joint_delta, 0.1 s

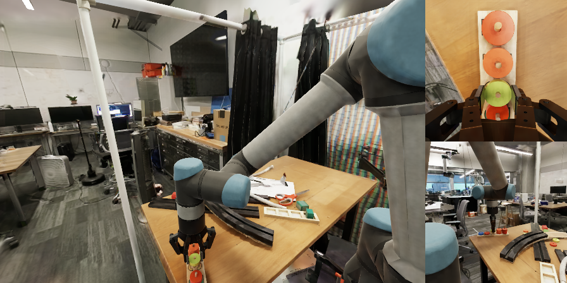R joints -156 -76 121 -135 -90 55, 383 319 50, 0 0 -100, -51 -86 0, 33. Camera 29 543 512, 73 -64 -25, -67 -75 -3

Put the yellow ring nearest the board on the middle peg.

R500514507480500500486
